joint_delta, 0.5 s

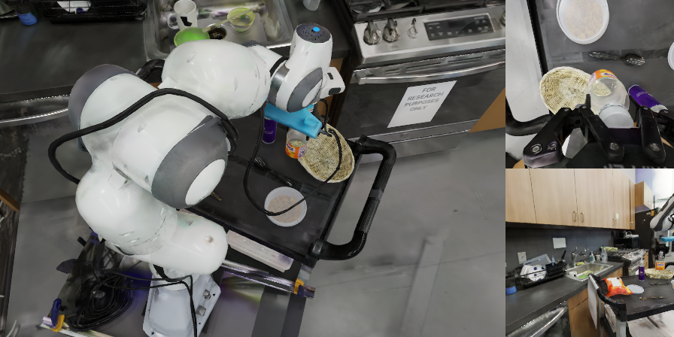R joints -2 -10 -24 -142 -6 134 -5, 416 -203 198, 1 -2 -100, 29 96 -1, 55. Camera -230 -234 1078, 49 12 -86, 24 -97 0

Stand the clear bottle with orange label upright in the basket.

R487623473620577483429461
